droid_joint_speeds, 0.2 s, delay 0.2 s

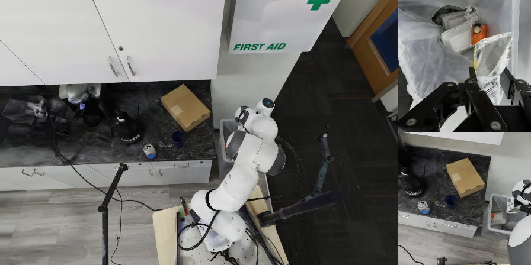R joints -53 31 14 -113 0 146 -21, 483 -388 102, 9 6 -99, 35 93 9, 34. Camera -60 96 1356, 43 -11 -90, -25 -97 0

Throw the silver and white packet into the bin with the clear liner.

[0.02, 0.02, -0.03, 0.02, -0.04, 0.01, 0.02, 1.00]
